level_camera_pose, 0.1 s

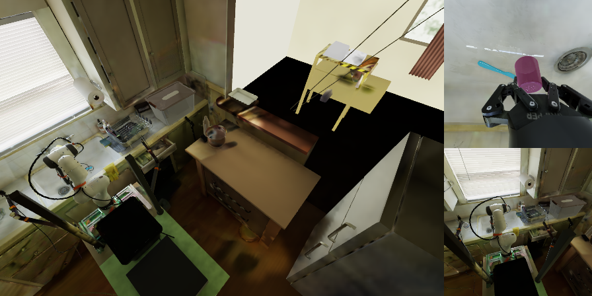R -1480 1751 1112, -38 90 23, -51 0 -86, 62. Camera 1649, 0 77 64, 100 0 0
R130938528462590523449500414062

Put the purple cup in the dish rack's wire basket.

R141927529466591523444500417021
